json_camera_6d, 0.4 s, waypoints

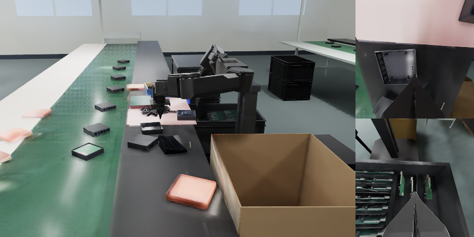R 150 -101 2403, 0 90 -44, -100 -4 -9, 0. L -95 -9 1694, -2 88 47, 99 -5 14, 0. Camera 650, 0 -94 -34
{"right": {"position": [0.150, -0.101, 2.403], "rotation": [0.099, -0.436, -0.895, -0.995, -0.044, -0.088], "gripper": 0.000}, "left": {"position": [-0.095, -0.009, 1.694], "rotation": [-0.145, -0.466, 0.873, 0.989, -0.048, 0.138], "gripper": 0.000}}

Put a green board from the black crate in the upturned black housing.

{"right": {"position": [0.150, -0.069, 2.436], "rotation": [0.062, -0.425, -0.903, -0.997, 0.006, -0.071], "gripper": 0.000}, "left": {"position": [-0.095, -0.011, 1.695], "rotation": [-0.144, -0.470, 0.871, 0.989, -0.047, 0.138], "gripper": 0.000}}
